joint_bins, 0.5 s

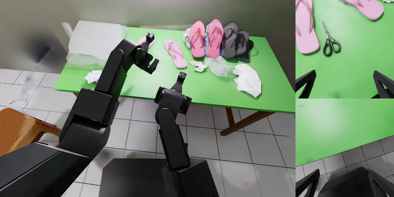R joints 0 -17 18 -98 26 -39 75, 490 -86 76, 48 -21 -85, -41 -91 -1, 84. L joints 32 2 -16 71 11 -19 -70, 666 32 111, 44 -31 -84, -59 -81 -1, 99. Torso joints 101. Base. Camera 216 28 569, 49 -1 -87, 1 -100 2

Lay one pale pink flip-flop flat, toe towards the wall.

128 128 128 128 128 128 128 218 128 128 128 128 128 128 128 253 128 147 133 130
